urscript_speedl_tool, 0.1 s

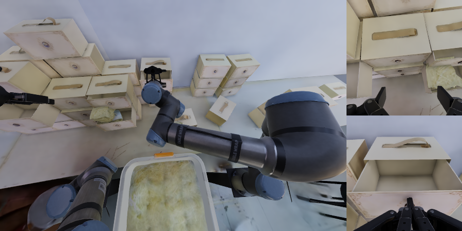R -93 460 501, -7 58 81, 100 0 8, 0. L -538 350 250, -5 88 47, 100 2 6, 88. Camera 785, 4 87 49, 100 -4 0

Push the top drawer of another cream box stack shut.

speedl(in_tool([0.035, 0.000, 0.047, 0.00, 0.00, 0.00]), a=5) # right
rq_move(254) # right
speedl(in_tool([0.000, 0.000, 0.000, 0.00, 0.00, 0.00]), a=5) # left
rq_move(0) # left
